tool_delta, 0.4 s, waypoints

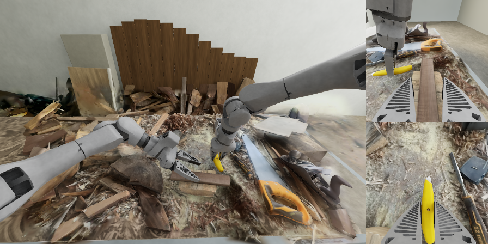R 167 563 522, -2 96 27, 100 0 8, 30. L 57 510 403, 82 56 -12, -14 0 -99, 73. Base. Camera 605, 0 55 83, 100 0 0

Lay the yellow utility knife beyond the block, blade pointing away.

R568421496497501510470 L496497377514507492501 B500500500
